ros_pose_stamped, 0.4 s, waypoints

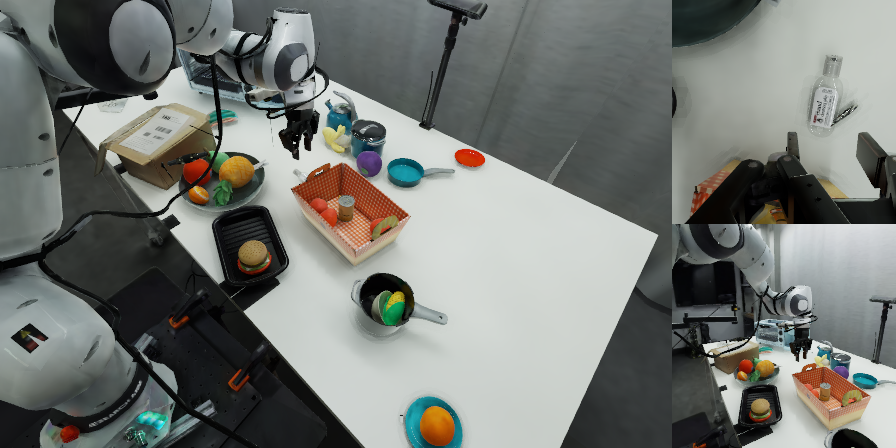R 639 161 126, -2 0 -100, 100 4 -2, 48. Camera 99 -391 698, 51 41 -75, 62 -78 0
pose: {position: {x: 0.6395, y: 0.1606, z: 0.1259}, orientation: {x: -0.691, y: -0.723, z: 0.007, w: 0.011}}
gripper: {position: 0.0480}

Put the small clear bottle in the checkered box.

pose: {position: {x: 0.6534, y: 0.1793, z: 0.0468}, orientation: {x: -0.735, y: -0.678, z: 0.000, w: -0.002}}
gripper: {position: 0.0476}
